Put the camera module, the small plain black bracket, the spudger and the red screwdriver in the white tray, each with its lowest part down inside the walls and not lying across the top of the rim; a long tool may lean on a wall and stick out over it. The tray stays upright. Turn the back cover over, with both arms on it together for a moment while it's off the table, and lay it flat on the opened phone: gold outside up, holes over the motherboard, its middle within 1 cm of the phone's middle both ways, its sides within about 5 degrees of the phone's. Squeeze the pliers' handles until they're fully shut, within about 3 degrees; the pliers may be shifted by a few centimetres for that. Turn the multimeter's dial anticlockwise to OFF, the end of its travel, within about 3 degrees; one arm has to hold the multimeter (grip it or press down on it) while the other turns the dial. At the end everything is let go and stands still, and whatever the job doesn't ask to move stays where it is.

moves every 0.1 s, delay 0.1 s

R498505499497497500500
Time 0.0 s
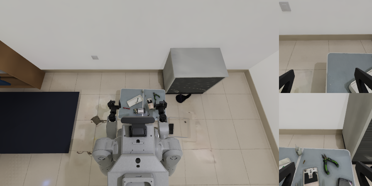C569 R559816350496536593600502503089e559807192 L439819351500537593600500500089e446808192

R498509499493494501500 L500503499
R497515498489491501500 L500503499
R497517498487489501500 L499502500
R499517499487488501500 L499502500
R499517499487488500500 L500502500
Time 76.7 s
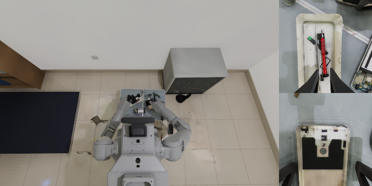C569 R540888364493597524597500526089e606797271 L492865364537591518546499411017e432814253

R502500506 L469490484504503494500e490503468
R500503501 L471488480504502492500
R498502500500500501476e506491511 L474492475502503491500
R498501500500500501476e508489513 L473492477503504491500
R502500501500500500487 L469492481503503493500
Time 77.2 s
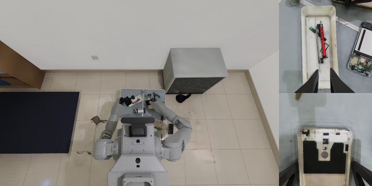C569 R539888365492597525597501526071e608795275 L479858357551583522542499409017e426815240

R503500501500501500495 L478496487502501497500
R501500500500501500495 L486497488502502497500
R499500499500500500495e504493509 L488496489502502496500
R499501498500500500505e506491511 L488495489501502496500
L485498492501501498500
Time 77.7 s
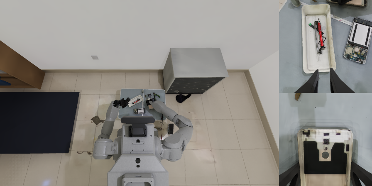C569 R540888366494596526597500525071e610792277 L471855352558578525539500408017e421814232

L488497494501501498500
R499501498 L492497494
Re504492510 L494498494500501498500
Re504491511 L493498495
L492498495501501499500
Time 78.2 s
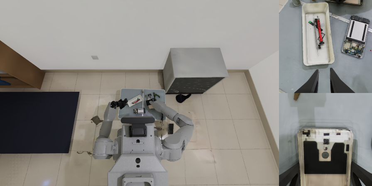C569 R541888366493596525597500525071e611790280 L467854349561575525539500408017e418813228

L493499496501501499500
L496500497
L498501498
hold
hold
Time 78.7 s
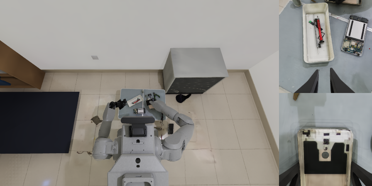C569 R541888366494596525597500525071e612789281 L465853349562574526538500408017e417812227

hold
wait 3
R500491500 L500498497503503498505
R500481500 L501496493507505497505
R500470498499500502500 L500495488511507495509
R497464497498500504500 L500495485513509494507
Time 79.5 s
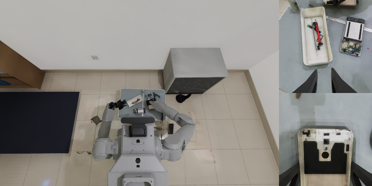C569 R540884364492597524597502524071e614787280 L466851347567569528532508405022e416812224

R500475499 L499498489508506496500
R495480492498502507500e515487500 L499498489508506496507
R485479484496504515500e519486496 L500494489512508494507
R484478480495504518500 L500492486515510492510
R486478485496504517500 L499495483514510493507
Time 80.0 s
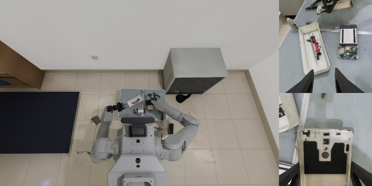C569 R533871358474595518595523519071e621783278 L467848341578555530518525405033e414810217

R484482481495504518500 L500494483514510493510
R482484476494504518500 L499495484514509493507
R483485476494504518500 L499494485514509493510
R483485477494504518500 L499495485514510493507
R483484478495505518500 L499494485514510493510
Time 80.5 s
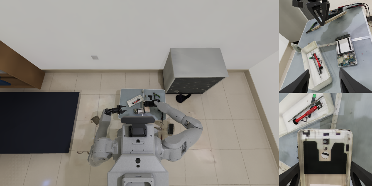C569 R523863348446583512584554509071e627781271 L468844332589537526506548413047e410807211

R483483479495505518500 L499494486514510494507
R482483478494504518500 L500494485514510493510
R482484478494504518500 L500494485514510493507
R482484478495504518500 L499494486514509493510e484494502
R482484478495504518500 L500494485514510493508e397447537
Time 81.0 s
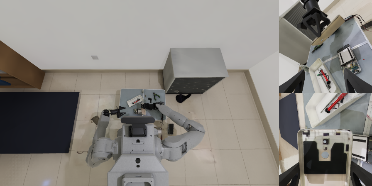C569 R513853339422562511562578496071e630782263 L468840326597519518500569428060e404805212

R482484477494504518500 L499494483514511493511
R482484478494504518500 L495494480517513494507e341384615
R481483478494504519500 L488488478522516491510e349376631
R481483478494504519500e493513476 L479488469526518489507e363375632
R480484478494504518500e490516473 L469490459529520488510e378377627
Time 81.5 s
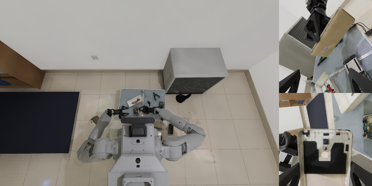C569 R505845329407536513533593484071e630784255 L479837326599511511499577436074e387797223

R477483475494504519500 L458490451531522486507e394385613
R483490480496501512500 L448493451527520488510e405390600
R493498490498499504500 L441494452523518489507e416397587
R499499500 L438494454519516490505e426404575
R501497506e496504495 L436494458516514491500e436412564
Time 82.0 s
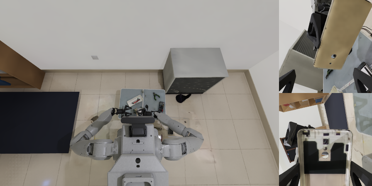C569 R498840321403520514516596477071e627789247 L485836323600505503497586450085e373786241

R501498503e495505493 L437495464512512492500e445420554
R491491492498502508500 L444491464516514491500e457434546
R482488478495502515500 L453488464520516489500e468447540
R486492482496502512500 L460488471517514491500e475457532
R494499492498501504500e491509486 L478488477515512492500e486471528
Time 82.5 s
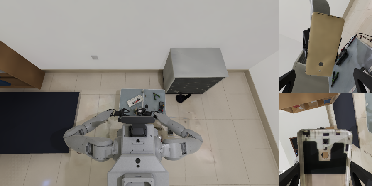C569 R495836318402507517502596474071e625791244 L477835313600497491499593463085e364774253

Re494506490 L494490485512510493500e495484524
R502497506 L507491494510507495500e502495520
R501499502 L510494504506503498500
R501499502 L513494508
L513497502
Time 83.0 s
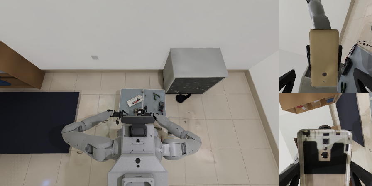C569 R495836318402507517502596473071e623792241 L476834308598494482501596473085e362769260

L514498502
L513498502e504500512
Re496504493 L512498502e503499513
Re495504493 L510496505
L510495508
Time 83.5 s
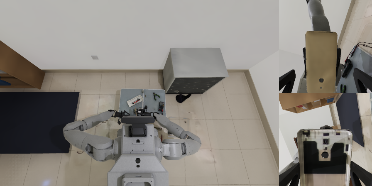C569 R495835320402506518501597474071e623793241 L481834308598494482501596473085e363770262

R500501498 L510497504
L507497502
R501500502 L504497502
L503498502
L502498503
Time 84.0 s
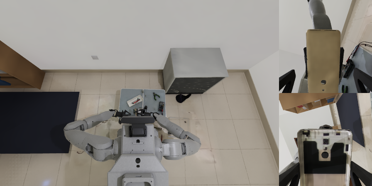C569 R495836319402506517502596474071e622793240 L483834308598493481501596473085e364771263

L502498503e501498506
L502498502
L502498503
hold
L500501498
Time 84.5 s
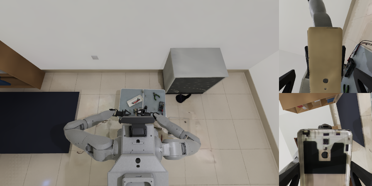C569 R495836319402506517501596474071e622794240 L483833310598494481501597474085e364770265

hold
hold
L505501499
L510501499
L517501498
L521500496
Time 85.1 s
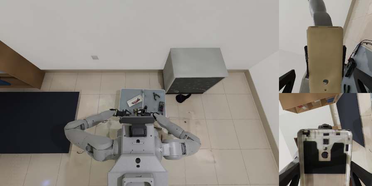C569 R495836319402506517502596474071e622794240 L486833310598494482502597475085e365771265

L518499496
L515499498e505501510
L511501499e504499510
L510500501
L509497505
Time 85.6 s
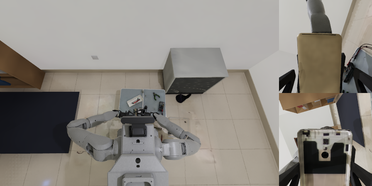C569 R495836319402506517502596474071e622794240 L493834307598494481501596473085e368773268

L508497504
L507499502
L508500501
L507499501
L504499501500499500479
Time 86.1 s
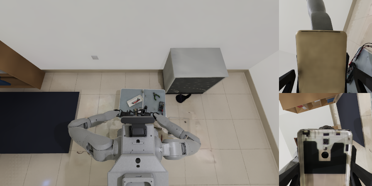C569 R495836319402506517502596474071e622794240 L496834308598493481502596474085e369774269

L501499501500499500479
L500500501500500500487
L500501501500500501494
L500500501500500500494
L500500500500500500494
L500500500500500500504
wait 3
R500500500500500500520
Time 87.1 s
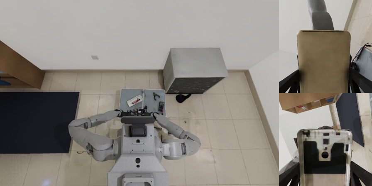C569 R495836319402507517502596473071e622794240 L497833309598493482502596473071e369775269

R500500500500500500520
R500500500500500500514
hold
hold
hold
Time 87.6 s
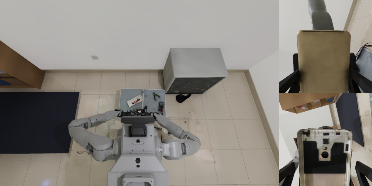C569 R495836319402507517502596473089e623793239 L497833309598493482502596473071e369775269

hold
R509500500
R518500501
R531500502 L500503502498498503500
R540502503 L501505503496497505500
R538502502 L501503504496496504500
R535507507502499494500 L500505505495495506500
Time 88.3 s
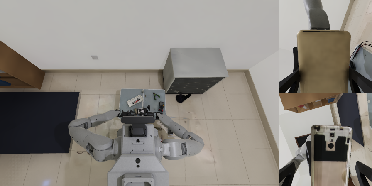C569 R507835320402506517501597474089e628788240 L498834310599497485499595470071e369774269

R533511512504497490500 L500508506493493508500
R531511516504497490500 L500507505493493508500
R529512523506497487500 L501508506491492509500
R526515527508496484500 L501511507490491511500
R516509518506497489500 L500506504494494507500
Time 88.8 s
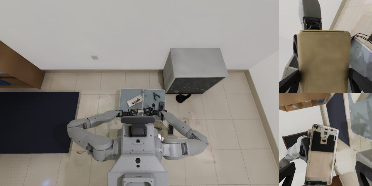C569 R520842326404523513521596483089e634783243 L499839314599512499489589456071e367773268

R515508520506498489500 L500506504494494507500
R518514522507496485500 L501510508491491510500
R523519526508495482500e505490524 L502512509489489513500
R524515531509496482500e505489526 L502510508489490512500
R526513535510496481500 L502510508489491512500
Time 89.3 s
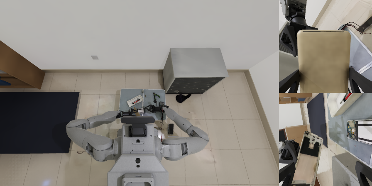C569 R527850335411545509545589496089e634780251 L500844318595530510481578440071e367772268

R525513535510496482500 L502511509489490512500
R523514531509496483500 L503510510490490512500e504505499
R522516528508495483500 L504509509490490512500e505507500
R520516527508495483500e498494523 L506509508490490511500
R520516528508495483500e498493524 L507511504489491511500
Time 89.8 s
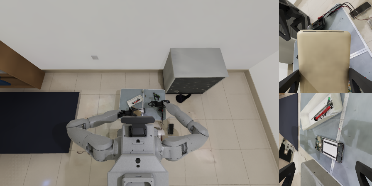C569 R539858349428568512569571513089e634778261 L500850324583553519479560423071e368773269

R522513532509496482500 L507512505488491512500
R524510537510497482500 L507510508489490512500
R521511533509496483500 L507508510490490511500
R519515528508495484500 L507507512491490511500
R519516527508495483500e493496522 L506509510490490512500
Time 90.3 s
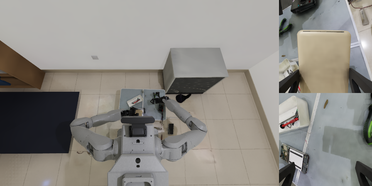C569 R550866365450585520585543529089e631777270 L501858326565574519483538409071e374777273

R520516527508495483500e493496522 L507509509489490511500
R521513531509495483500 L508509510489490511500
R522509537510496483500 L507510511490490512500
R520511534510496483500 L507510510490491512500
R519514529509496483500 L508509510489491511500
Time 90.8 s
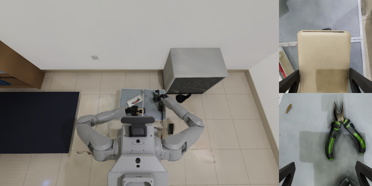C569 R561874378476593529591510541089e627777278 L502864330544589512494516402071e384783280

R509509518505498490500 L507512511490490512500
R501503507502499497500e498495510 L507514512490490512500
Re503492507 L507518508492493509500
R503496503 L507519505495496505500
R505494507 L503519503497497503500
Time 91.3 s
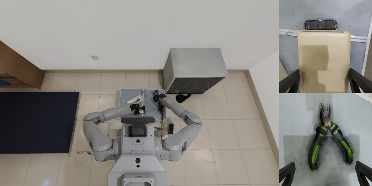C569 R563880379484594531590500544089e624777283 L504871334528596503506502400071e394787287

R504495505 L501512500498498502500
R502500501 L500510499
L501510498
R500501498e502494505 L502511497
Re503493506 L502510497
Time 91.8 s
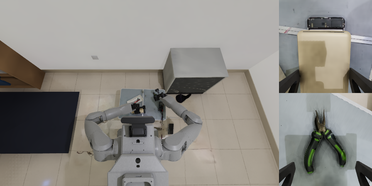C569 R564878381484593533590500543089e625776283 L504876336525597502509500400071e398789288

R502498503 L501509498
R501497505 L501509497
L501509498
R499502497 L501507497
R499502498 L501505497
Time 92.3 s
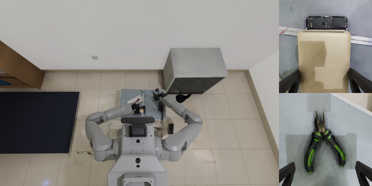C569 R564877382484593533590500543089e626775284 L504879336526597502509500400071e399790287

R500501498 L501502497e500498504
L501502498e500497504
L501502496
hold
L501498503
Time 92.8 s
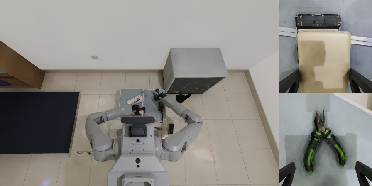C569 R564878382485593533590500543089e626775284 L504881334525597501508499400071e399790287

hold
hold
hold
hold
hold
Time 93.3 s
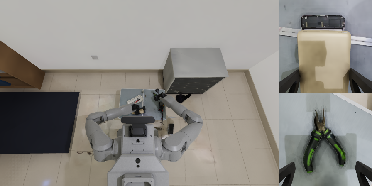C569 R564878382485593533590499543089e626774284 L504880335525597502508500400071e400790288

L504502500
L508503501
L512505502
L514504502
L513504501
L507503500
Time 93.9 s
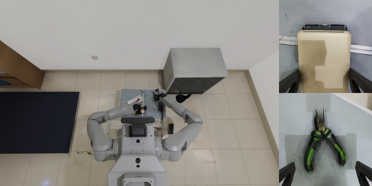C569 R564878382485593533590499543089e626774284 L509882336526597502508500400071e403791289

L503505499
L501507499500501500500
L502509499e503498505
L503507498e503498506
L502505500
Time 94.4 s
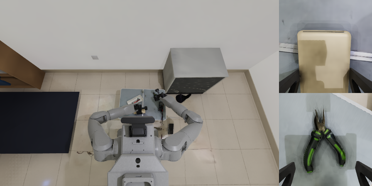C569 R564878382485593533590499543089e626774284 L510885334525597501507499400071e405792290

L500505502
L499504502501500500514
L499502500500500500512
L499502499500500500509
L499501499
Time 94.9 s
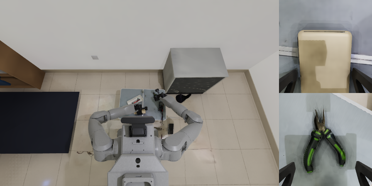C569 R564878382485593533590499543089e626775284 L511886336526597502507500400081e406791291

hold
L499501499
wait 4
R500505500 L499491500
R500509500 L499481500
R498513500499499500500 L500469501499498498500
R497516500 L498462505498496497500
R495512500 L496472506499497498500
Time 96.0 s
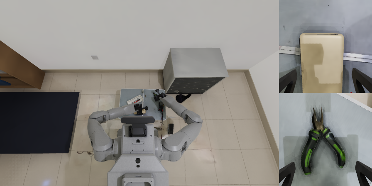C569 R565881381485593533590500543089e625775285 L512876335529596501509498400081e403790290

R495508500 L494481506496494494490
R497507500 L495483506492490490490
R499509499 L492489505490487488486e483499487
R499510497 L490496503491488489493e484499486
R497511497 L492497503491488488487
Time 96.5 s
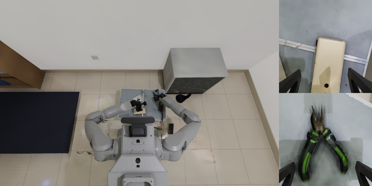C569 R565885382485593533590500543089e623777286 L511867340544590497524485404064e397789287

R497511497 L493497504491488488492
R497506499500499501460 L493497504490487488487
R497503499500499501460 L492498503490488488492
R498501500500499500460 L493498502490488488487e490501487
R499501500500499500473 L492498503491488488492e490500488
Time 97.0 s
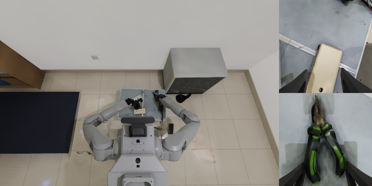C569 R564887381484593533590500544058e622778286 L509863344564576495537464414045e394791279

R499501500500500500473 L492496507491488489487
R499501499500500500473 L492496506491488489492
L494497504491487488487
L495497502491488487492
Re501497504 L494498501490488488487
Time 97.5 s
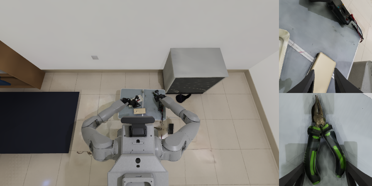C569 R564887381484593533590500544058e622778286 L507858348580560501544444429024e392793273

Re501497504 L493498503490488488492
L495499502494493493495
L496501501495494494493
L497498502494493493493
L498496502494492491500
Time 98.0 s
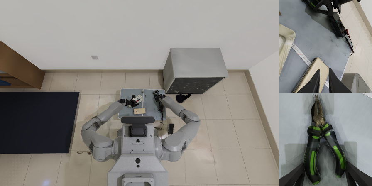C569 R564887381484593533590500544058e622777286 L504856351587548508544430444008e392796267

L498499501494492492492
L499498501494492492492
L499497502494492491500
L500499500496495494500
L501501499498498498500
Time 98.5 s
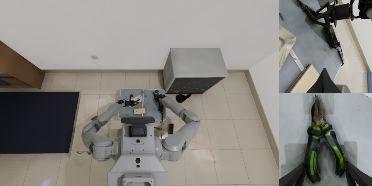C569 R564887381484593533590500545058e622777286 L502855353591537515540420455000e392798262

L502501498
L502499499
hold
hold
R499500500500500500514
R499500500500500500511
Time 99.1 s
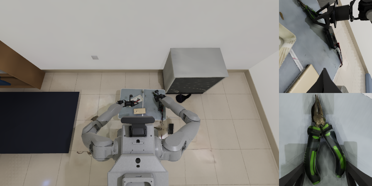C569 R564887381484593533590500545059e622777286 L503855353591537515540420456000e392798262

R499500500500500500510
R501499501
R502498502
R502499501
R502488501 L509501504500502500500
R501478500 L518501508
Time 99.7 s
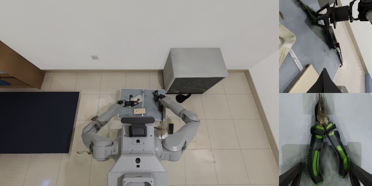C569 R564888380484593533590500545068e623776286 L503855353592537515540420456000e394799263

R504468498500502500500 L528500513500504500500
R506462498500504500500 L534498516500505499500
R507470498500504500500 L528497514501504499500
R509482488500509501491 L529498515501503499500
R509488480499515502491 L531501513500504500500
